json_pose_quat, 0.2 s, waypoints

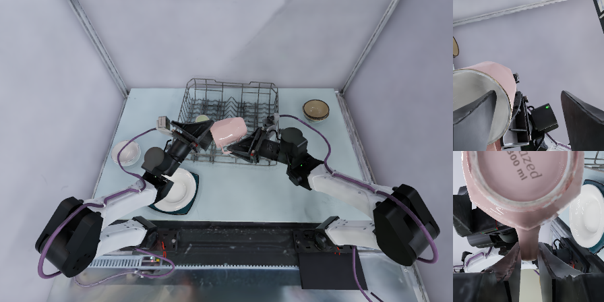R 247 10 251, 43 89 -13, 6 -17 -98, 15. L 291 77 306, 78 -58 26, -27 8 96, 69. Camera -119 12 855, 51 2 -86, 1 -100 -2
{"right": {"position": [0.247, 0.010, 0.251], "rotation": [0.633, -0.741, 0.122, -0.187], "gripper": 0.015}, "left": {"position": [0.291, 0.077, 0.306], "rotation": [0.691, 0.556, 0.246, 0.391], "gripper": 0.069}}

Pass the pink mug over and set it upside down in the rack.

{"right": {"position": [0.248, 0.009, 0.257], "rotation": [0.640, -0.734, 0.115, -0.197], "gripper": 0.000}, "left": {"position": [0.253, 0.114, 0.284], "rotation": [0.682, 0.568, 0.249, 0.389], "gripper": 0.070}}
